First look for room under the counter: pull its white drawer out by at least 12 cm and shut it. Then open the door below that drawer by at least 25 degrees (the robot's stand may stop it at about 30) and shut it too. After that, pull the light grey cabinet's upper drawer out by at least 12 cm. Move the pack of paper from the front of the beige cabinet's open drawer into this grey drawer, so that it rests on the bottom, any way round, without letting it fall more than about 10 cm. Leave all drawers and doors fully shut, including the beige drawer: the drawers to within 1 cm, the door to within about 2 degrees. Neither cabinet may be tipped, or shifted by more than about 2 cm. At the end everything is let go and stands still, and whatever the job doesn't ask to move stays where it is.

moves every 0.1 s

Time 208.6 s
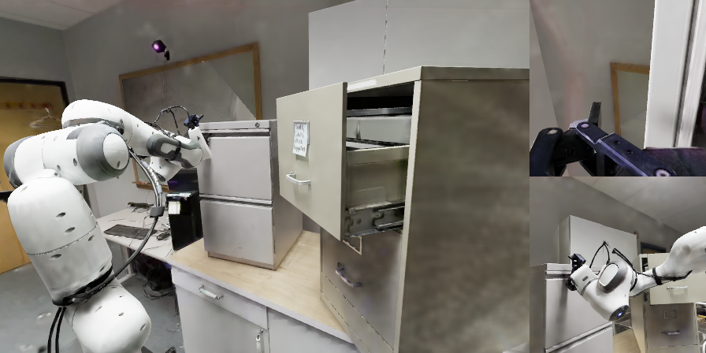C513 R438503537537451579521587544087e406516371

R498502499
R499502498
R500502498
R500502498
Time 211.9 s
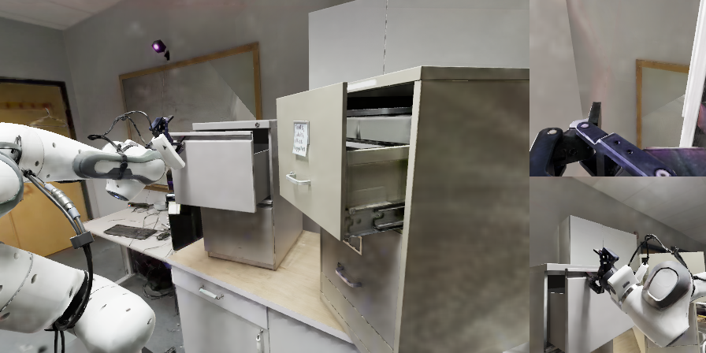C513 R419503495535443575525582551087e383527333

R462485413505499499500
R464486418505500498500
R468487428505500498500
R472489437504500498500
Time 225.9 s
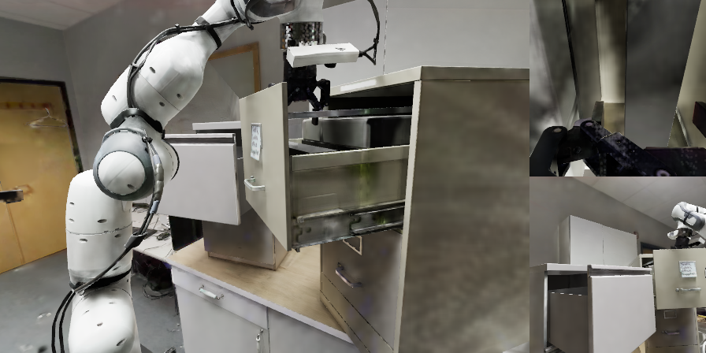C513 R522510407499596527404506474083e442521370

R498499500
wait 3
R495507497499499502500
R492513495499498504500
R490523494498497506500
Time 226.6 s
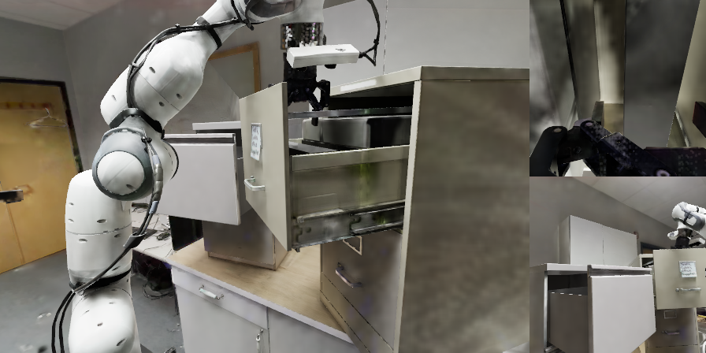C513 R522511406497596527404505473083e441521370

R488530494497497506500
R490534497498498505500
R493536501499498503500
R494536502
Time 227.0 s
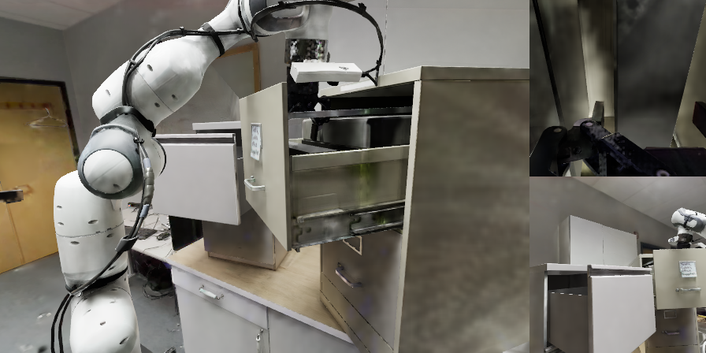C513 R521519404491597524404498473083e436519368

R494536502
R493533502501498498500
R493529502501498497500
R493521502501498497500
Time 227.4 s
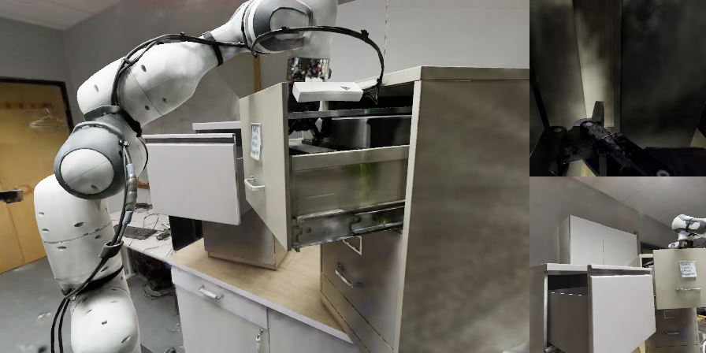C513 R520527405490596524404497472083e429517364

R493514502501498497500
R495509502500499497500
R497506502500499496500
R499505503499499496460
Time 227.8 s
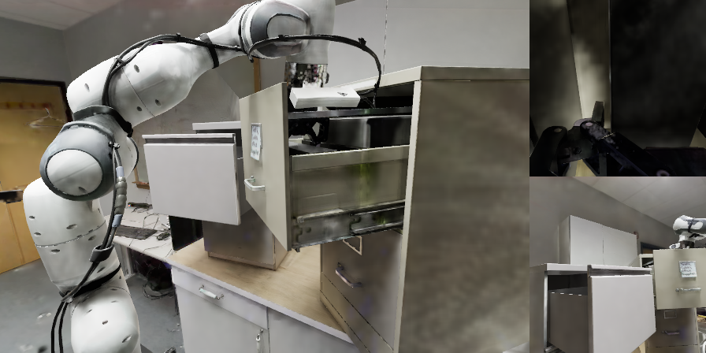C513 R519529404490596525404498472082e426516362

R500504503499499497460
R499504503499499498460
R500503501500499499460
R498503500500500500460
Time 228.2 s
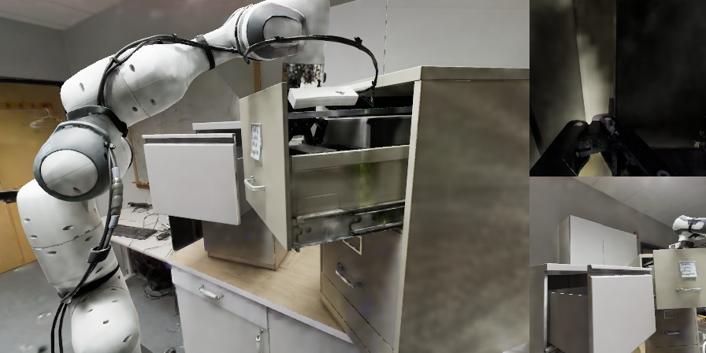C513 R519529405493597525404501471059e424516361

R498504500500500501460
R499504500500500501460
R499504501499500501460
R499504501499500502460
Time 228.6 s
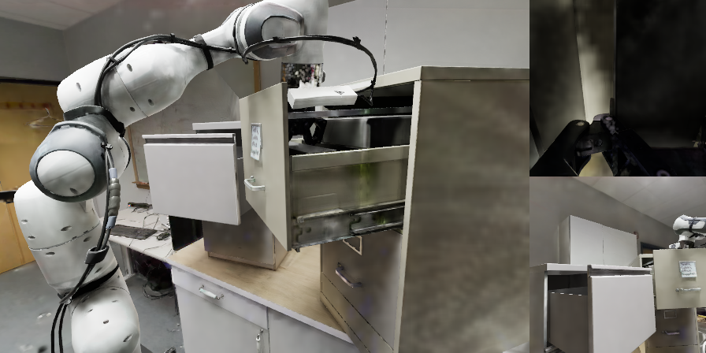C513 R519529405494597525404501471058e423516361

R499504501
R499504501
R499504501
R499504501
R500492500502500503490
R501479499505500504490
R503466499508500503490
R506453499511500500490
R508441505510500495460
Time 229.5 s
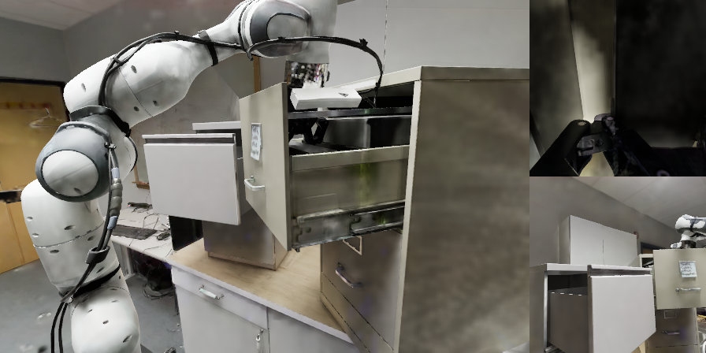C513 R519527404489595531404499471057e426516361

R508432512507501490460
R507423512504501482460
R506418509502501477490
R499411504502501473490
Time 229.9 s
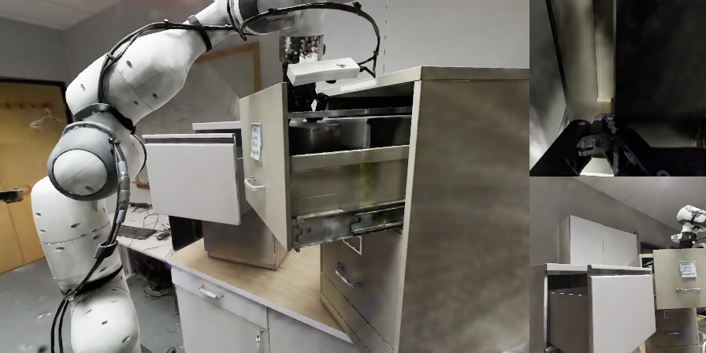C513 R521513405500594534405511471057e428517363

R493407498501502470490
R487403496503502468490
R483400496506502468490
R479399496509502468490
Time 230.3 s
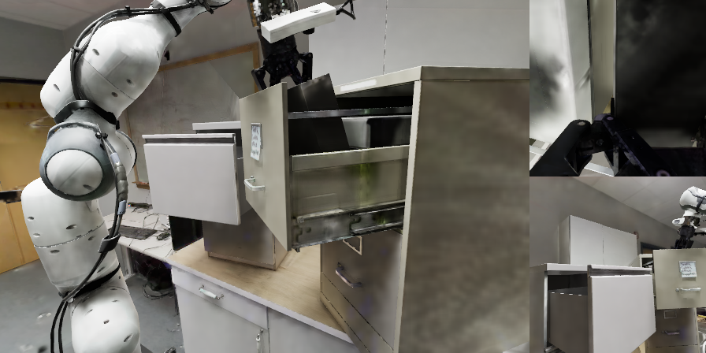C513 R517493404522591534410533471057e425516361

R478399495510502468490
R476401495511502468490
R475401495511502469490
R476409495510502471490e490499497
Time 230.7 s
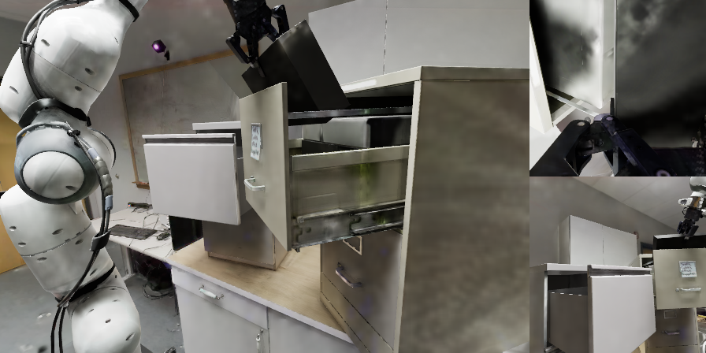C513 R508473401542581540421555473057e418516358

R477416495510502474490
R487434498508502479490
R495450502507502484490
R503461505506502488490
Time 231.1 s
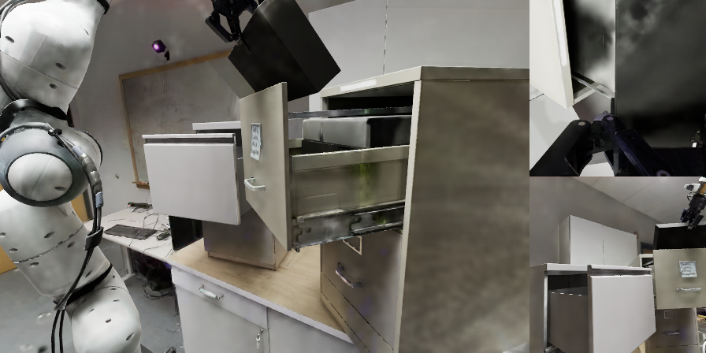C513 R502462399551574543428564475056e414516356

R507466506505502490490
R508467506505502490490
R507467506505502490490
R505468504505502490490
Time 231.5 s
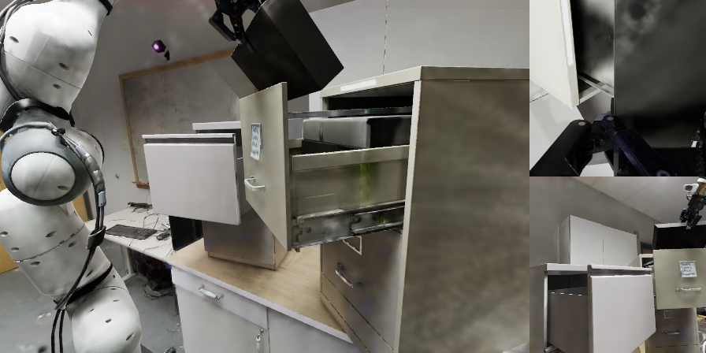C513 R504461401553573543429566476056e415515356

R500470502505502492490
R495474498504502494490
R491478496504501495490
R489481494503501496490
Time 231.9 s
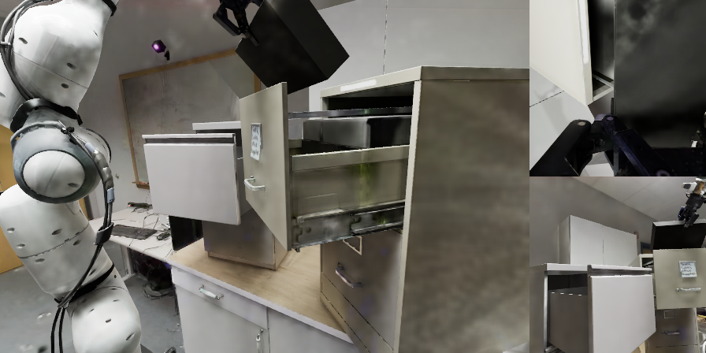C513 R506457402557569544432570478056e417515358

R490487494502500497490
R493493496
R497500498
R499504500
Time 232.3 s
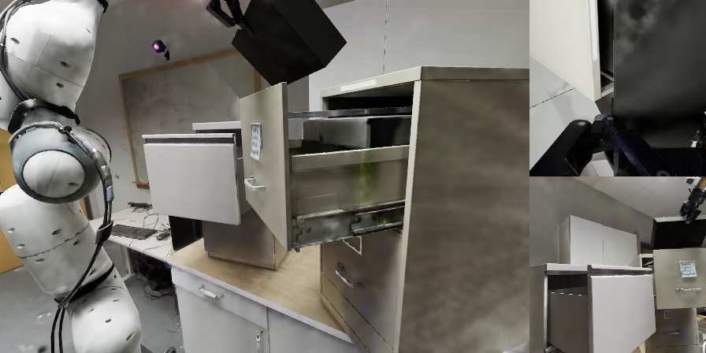C513 R504453400560566545434573480056e417515358

R500506501
R499505501
R499505501
R499503500
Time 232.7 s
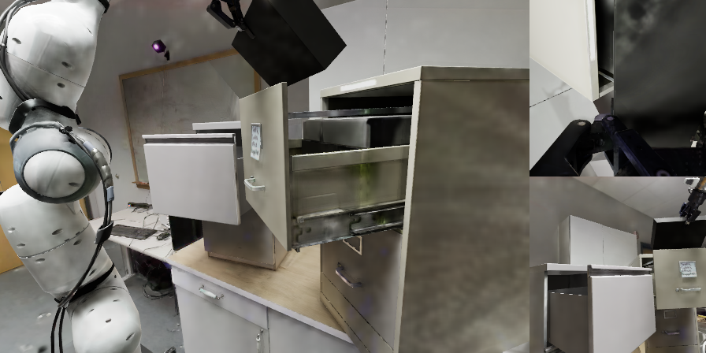C513 R504454401559567545433572480056e417515358

R499502500
hold
hold
hold
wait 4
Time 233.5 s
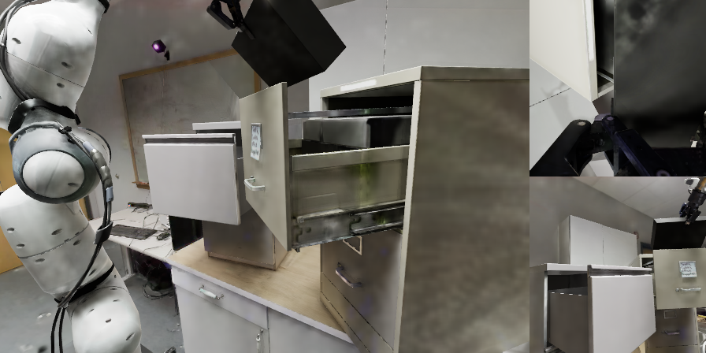C513 R504454401559567545433572480056e417515358

hold
hold
hold
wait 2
R490498515500495499490
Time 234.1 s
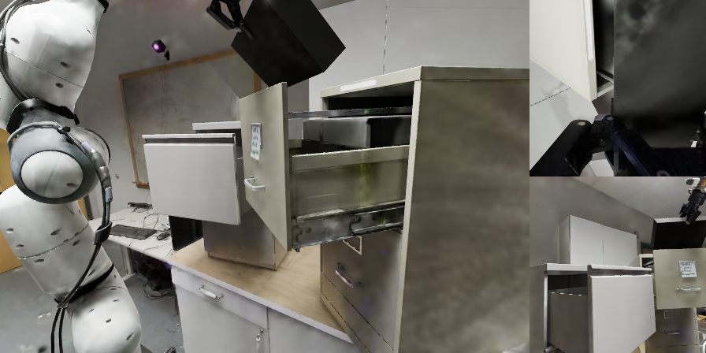C513 R503454401558568545433571479056e416515358

R479496530500490499490
R467495546500485498490
R459496556500482498490
R457499559499481499490
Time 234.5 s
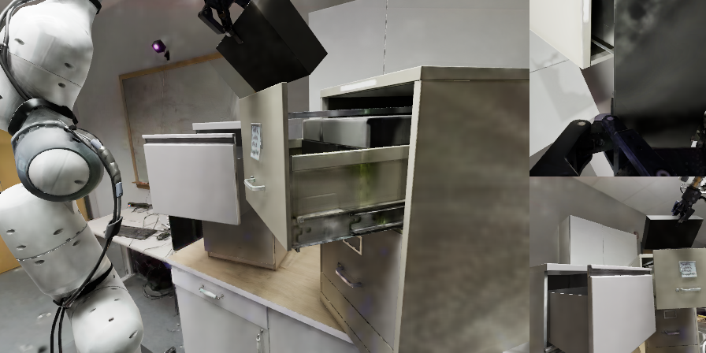C513 R494453414552567553438572470056e415515359

R458502559498481499490
R460505558498482500490
R462508557497482500490
R464511557497483501490
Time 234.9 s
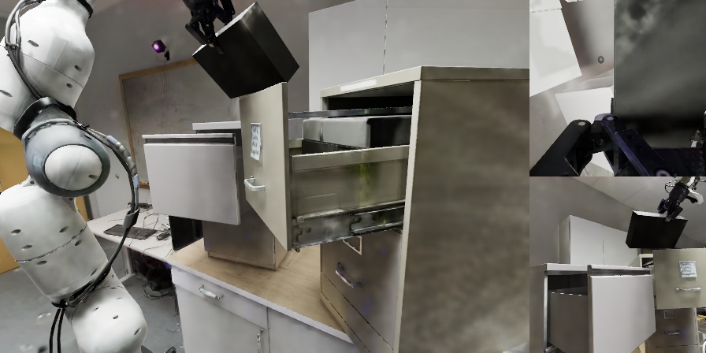C513 R479455432539568562445571456056e414515360

R466513557497483501490
R467516557496483501490
R468518557496484502490
R468520556496484503490
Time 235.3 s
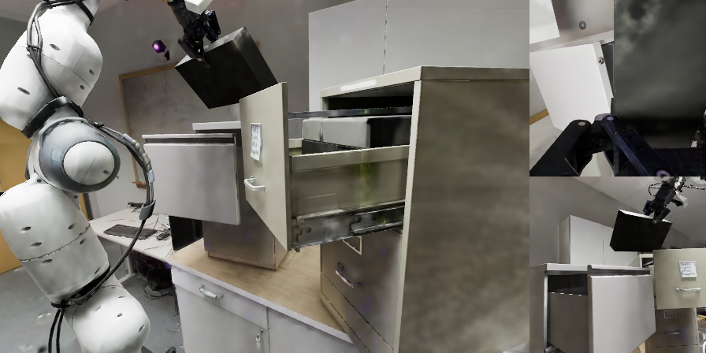C513 R466460449525572564452567443056e414515363

R468522555496485503490
R468526553495485505490
R468529551495486505490
R469534548494487507490e504501513
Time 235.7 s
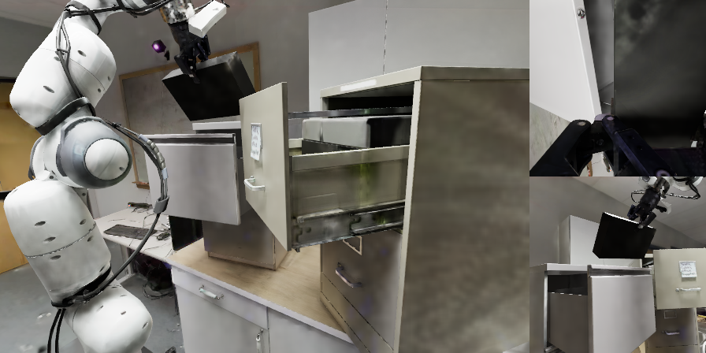C513 R453470465510578562459560431056e415515367

R470538546493488508490
R475544543491490509490
R479549540490492509490
R488547533490495508490
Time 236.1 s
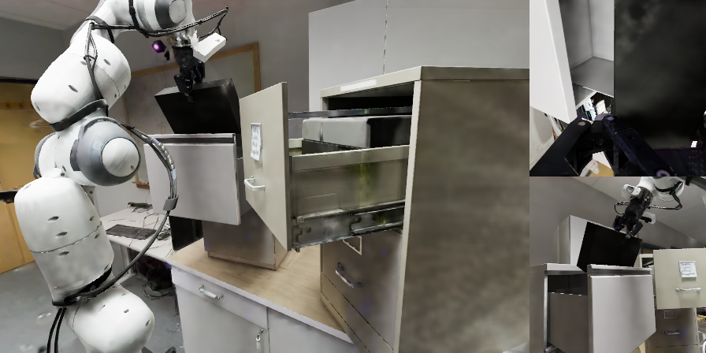C513 R443484478495584554464549420056e415516371

R494543526491497508490
R499526515495500505490
R502511506498502503490
R503499500
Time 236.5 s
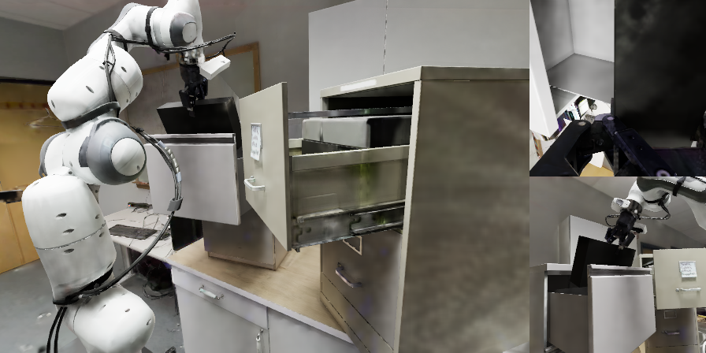C513 R442495484489588547464541416056e416516373

R502494496
R502493496
R502493496
R502494496
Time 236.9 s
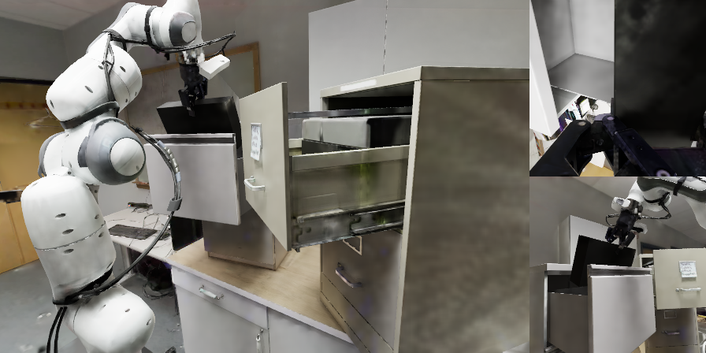C513 R442494484490587548463541417056e416516373

R502495497
R503497498
R503499499
R502500500
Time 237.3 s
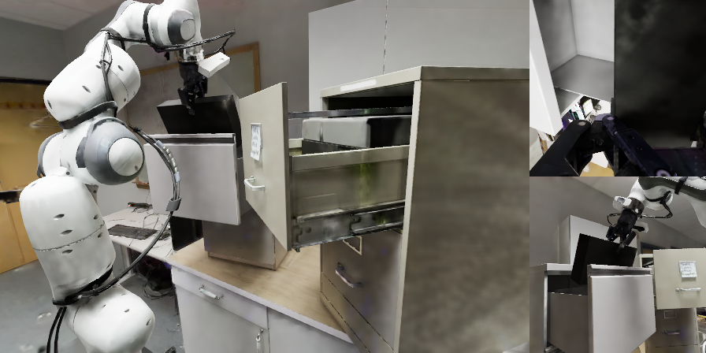C513 R442493483491587548462542418056e416516372

hold
hold
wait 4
R503516504496499502490
R506531507492499503490
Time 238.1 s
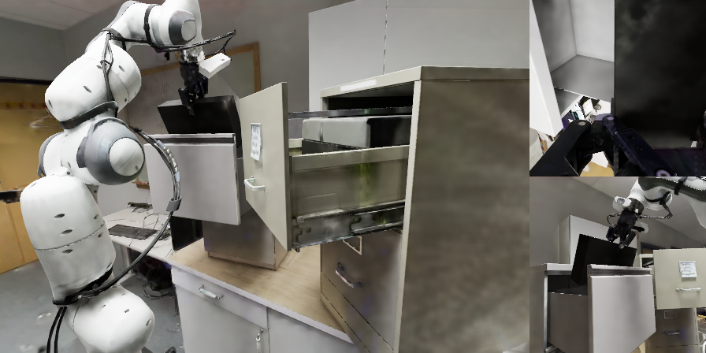C513 R442494484490587548462541417056e416516373

R508549509488499505490
R509561510485500506490
R508568509484500507490
R505570506484500507490
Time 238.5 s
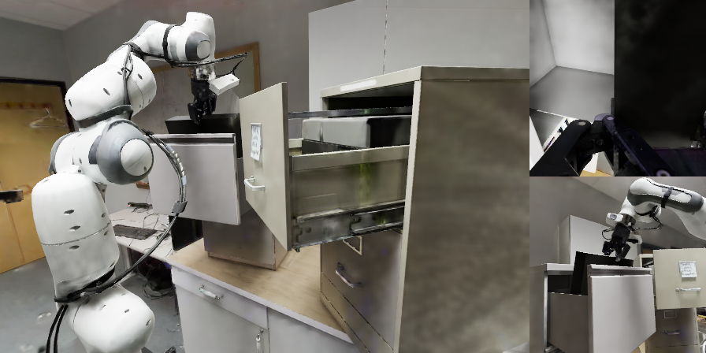C513 R446510489484592536460527413056e419517377

R502569502484500506490
R500567499485500505490
R498563496487500504490
R498559495488500504490
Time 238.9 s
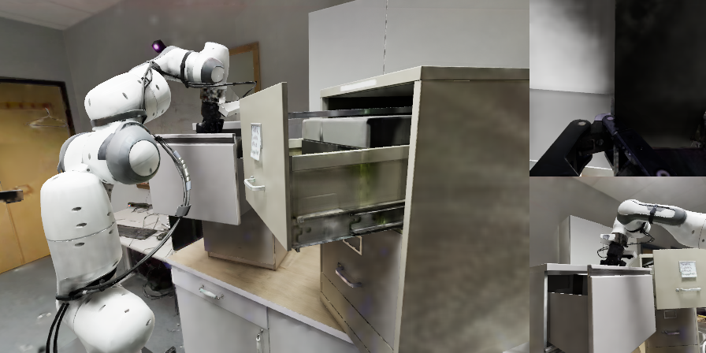C513 R448529492477595523458512410056e421517380

R497554494490500502490
R496550493492499502490
R495542492494499500490
R494535490495498500490
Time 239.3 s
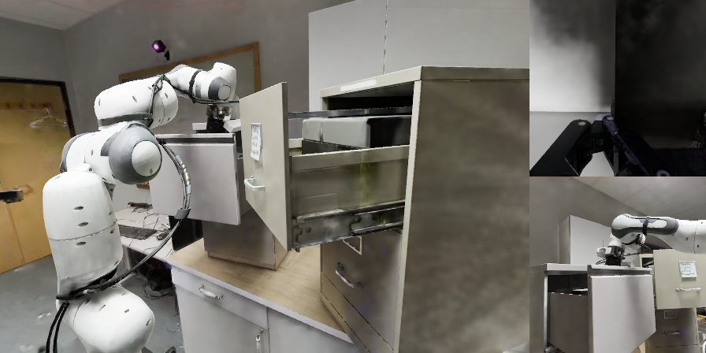C513 R449543494474595517456504410056e421518380

R493529488497498499490
R493526486498497498490
R492519485499497498490
R491512482499497498490
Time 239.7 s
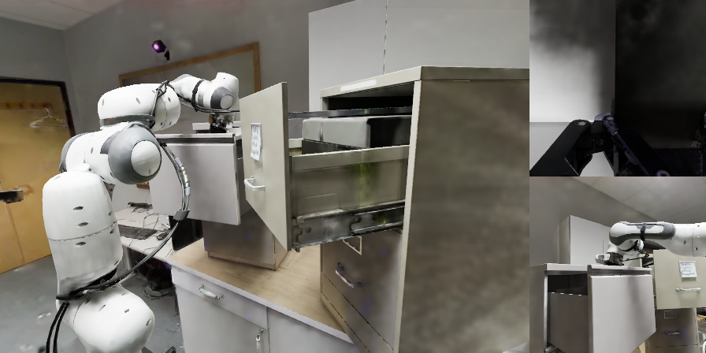C513 R449549495473595516456503410056e421518380

R490506481499497498490
R491505480498497498490
R491505481498497498527
R492505482498497498527
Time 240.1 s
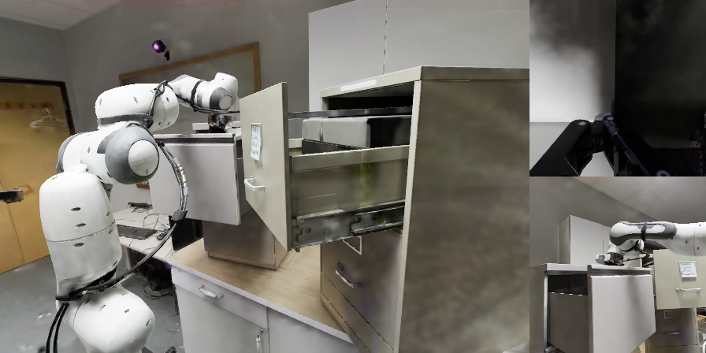C513 R448549494474595517457504410059e420517379

R492505483498498498527
R493508485497498499520
R495518488495498500511
R499525492494498501500
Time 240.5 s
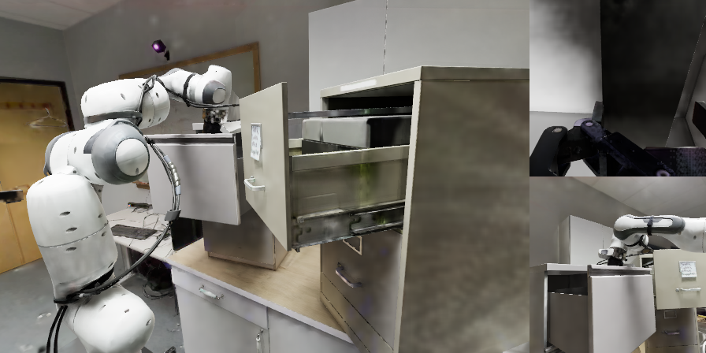C513 R446544491476595519458507410083e417516375

R501525496494499501500
R502520498495499501500
R502511500497500500500
R502502501
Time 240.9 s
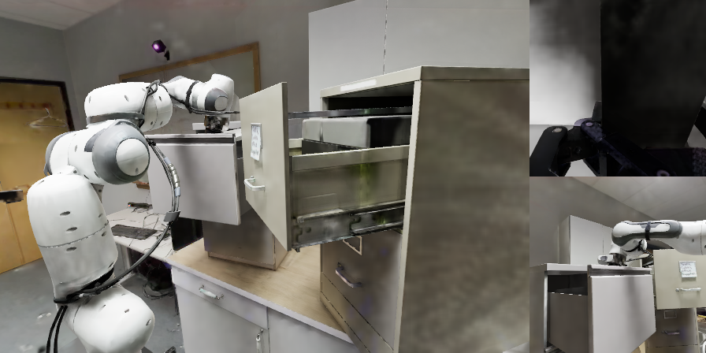C513 R446551490474595515459503409083e418516375

R502498501
R501496501
R501496501
R501483501
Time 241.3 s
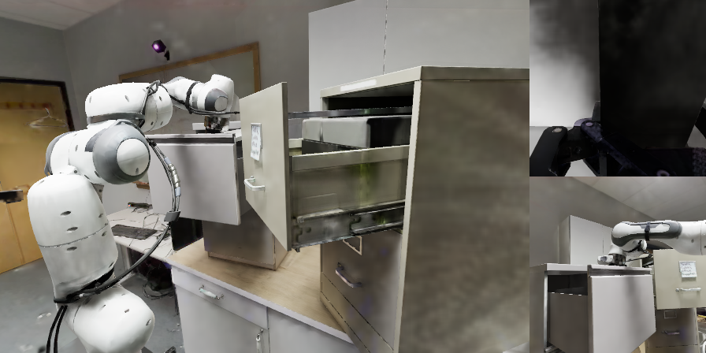C513 R446551490475596514459503409083e418516375

R501470501
R500452501502501499491
R500440502504502497491
R496427503509504493480
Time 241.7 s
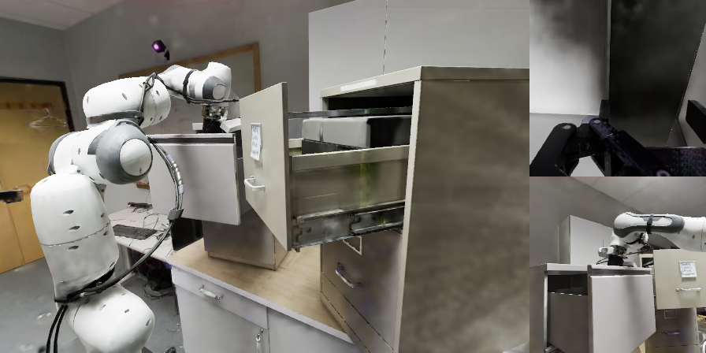C513 R447540490478596517459507409073e418516376

R492418505513506489488
R484417503516507486478
R478419498517507484488
R472428491517507483479
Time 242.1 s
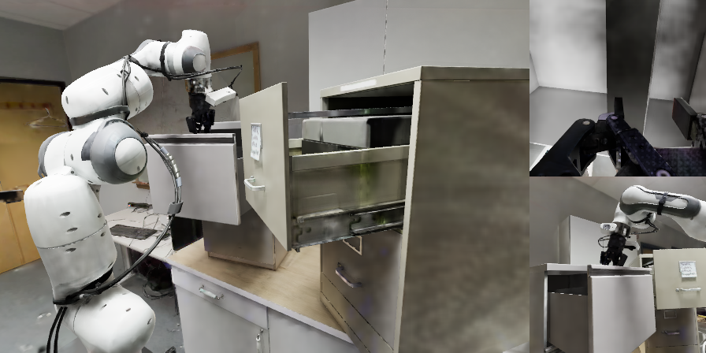C513 R442516489493595532458526413050e415516373

R468436487517506482488
R463450480516506481479
R459460475515505481488
R455476468513505480477
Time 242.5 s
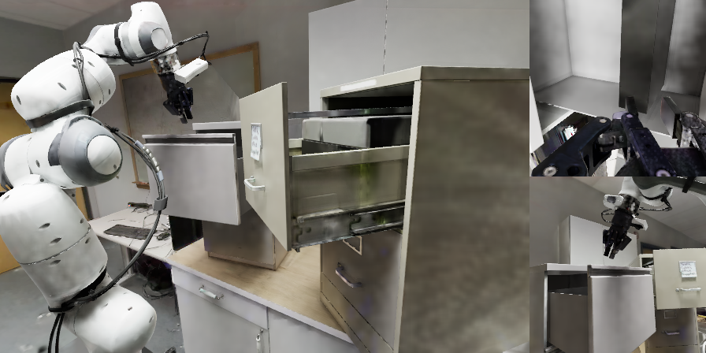C513 R431499482513588545463546419029e406516362

R452488461512504480486
R452504458511504479475
R454515456510503479484
R460529458509503480484
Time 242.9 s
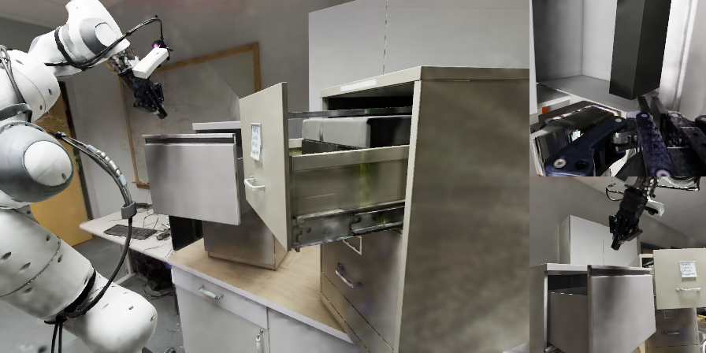C513 R414497470531580552474559424006e394520344

R465539461509502480490
R475548469508502482500
R482553476507501483500e478540436
R492555486507500485500e486536446
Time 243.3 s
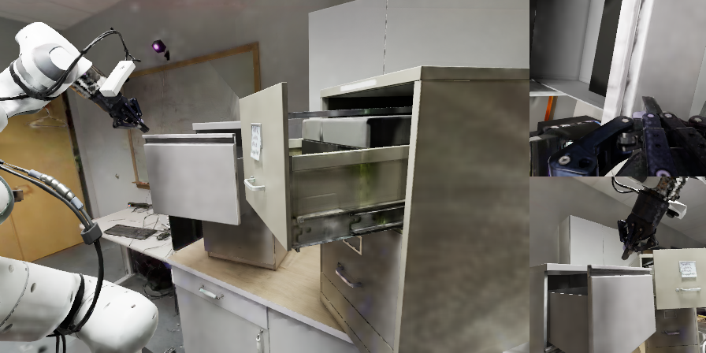C513 R404509461546570555487566426000e386529326

R498555494506499487500
R506551505506498490500
R512546513505498492500
R511530512505499496500
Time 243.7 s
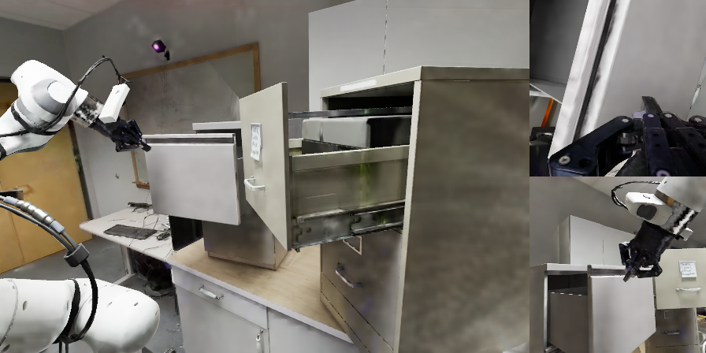C513 R405524462552563557497568427000e384535317

R507516508505499498500
R502504505505500500500
R499498503505500501500
R498497502504500501500
